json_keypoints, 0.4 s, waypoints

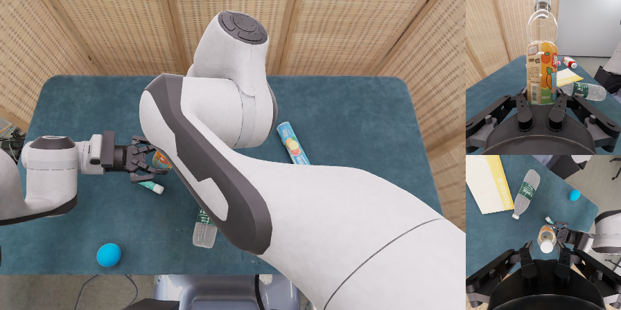R 508 117 293, -6 38 -92, -38 84 37, 53. L 499 202 125, 15 -94 -32, -99 -16 0, 56. Camera 251 -15 857, 35 2 -93, 8 -100 0
{"right": {"points": [515.3, 71.1, 403.7, 521.6, 86.0, 279.4, 493.8, 147.4, 306.5]}, "left": {"points": [480.6, 314.6, 162.4, 461.8, 196.0, 124.6, 536.6, 208.5, 124.4]}}

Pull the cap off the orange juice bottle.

{"right": {"points": [517.5, 77.8, 396.2, 524.4, 96.5, 272.4, 496.3, 157.2, 301.4]}, "left": {"points": [480.6, 314.6, 162.3, 480.8, 199.2, 124.6, 517.6, 205.3, 124.4]}}
